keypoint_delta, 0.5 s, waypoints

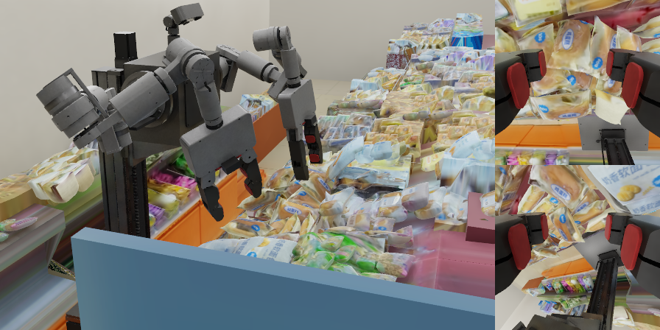R -33 636 1458, 15 89 44, -83 36 -44, 106. L 209 688 1857, 20 98 3, -50 13 -86, 106. Camera 880, 0 34 94, 100 0 0

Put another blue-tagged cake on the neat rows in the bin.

R500500500496502499503498503 L515542506500500498500500498
